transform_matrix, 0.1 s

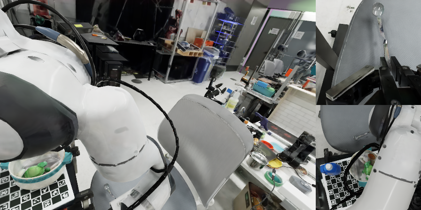R 489 -100 -61, -10 68 -72, 99 17 2, 13. Camera 312 -400 657, 54 69 -49, 84 -50 22
matrix: -0.138 0.985 -0.100 0.489 0.710 0.169 0.684 -0.100 0.691 0.023 -0.723 -0.061; gripper: 0.013

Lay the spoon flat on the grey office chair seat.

matrix: -0.098 0.990 -0.105 0.487 0.714 0.144 0.685 -0.099 0.693 -0.008 -0.721 -0.073; gripper: 0.000
